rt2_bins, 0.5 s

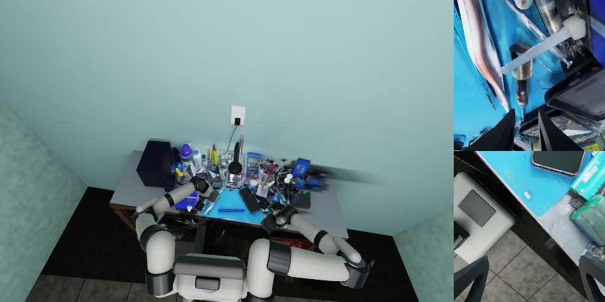R 318 -256 119, 18 18 -97, 70 -72 0, 84. L 476 70 52, 33 -5 -94, 49 86 12, 22. Camera -100 -36 1203, 63 2 -78, 7 -100 3

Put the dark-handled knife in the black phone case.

0 128 128 128 128 128 128 17 128 131 116 129 129 126 191
